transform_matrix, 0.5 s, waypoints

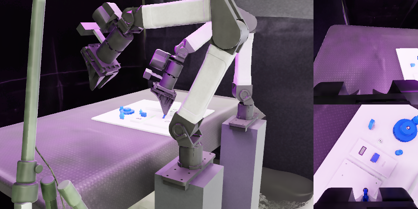R 267 -78 42, 34 23 -91, 53 -85 -1, 10. L 311 266 199, 75 -1 -67, 0 -100 1, 28. Camera -328 951 382, 51 -82 -25, -85 -53 0
right matrix: 0.774 0.532 0.343 0.267 0.482 -0.847 0.225 -0.078 0.410 -0.009 -0.912 0.042; gripper: 0.010
left matrix: 0.666 -0.002 0.746 0.311 0.008 -1.000 -0.010 0.266 0.746 0.013 -0.666 0.199; gripper: 0.028

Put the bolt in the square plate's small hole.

right matrix: 0.839 0.532 0.115 0.275 0.527 -0.847 0.073 -0.074 0.136 0.000 -0.991 0.035; gripper: 0.000
left matrix: 0.667 -0.002 0.746 0.311 0.009 -1.000 -0.010 0.266 0.745 0.013 -0.666 0.199; gripper: 0.027
